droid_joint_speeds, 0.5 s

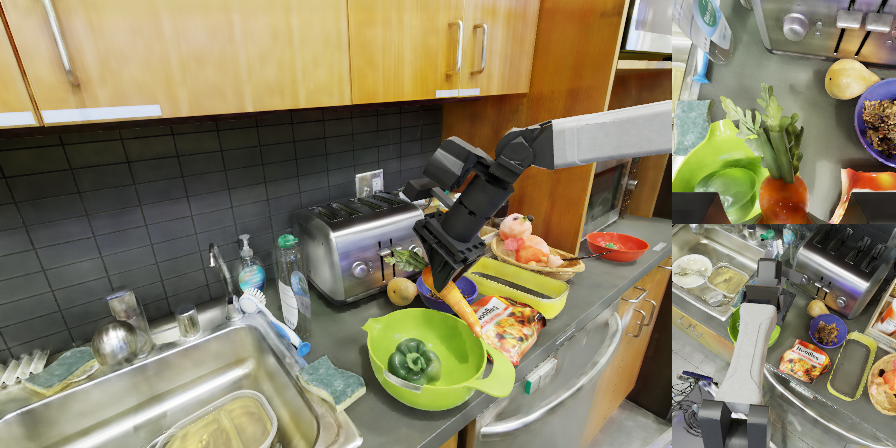R joints 27 110 100 -50 5 20, 403 204 167, 50 14 -86, 13 -99 -9, 29. Camera 79 613 469, 80 -49 -34, -54 -84 -7

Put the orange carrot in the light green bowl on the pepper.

[0.12, 0.08, -0.48, 0.58, 0.10, 0.07, 0.76]
